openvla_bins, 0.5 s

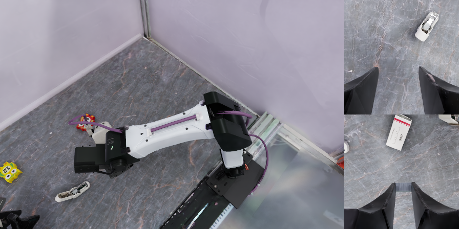R -174 166 714, -30 12 95, 82 -48 32, 24. L -421 290 635, 23 -40 88, 97 15 -18, 58. Camera 805, 1 -50 -87

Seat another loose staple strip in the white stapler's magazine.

81 158 119 181 96 131 55 128 128 128 128 128 128 174
